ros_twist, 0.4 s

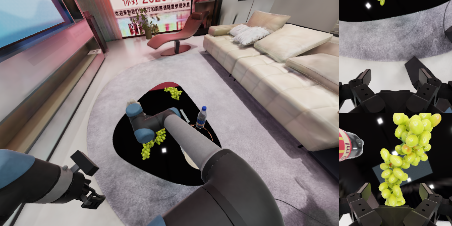R 606 97 122, -1 0 -100, -42 -91 0, 85. L 319 252 320, -1 -1 -100, -66 -75 2, 85. Camera 232 -45 781, 65 -5 -76, -16 -98 -8

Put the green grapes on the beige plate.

right_twist: {linear: {x: 0.002, y: 0.004, z: -0.061}, angular: {x: 0.00, y: 0.00, z: -0.03}}
right_gripper: {position: 0.085}
left_twist: {linear: {x: 0.000, y: 0.000, z: 0.000}, angular: {x: 0.00, y: 0.00, z: 0.00}}
left_gripper: {position: 0.085}
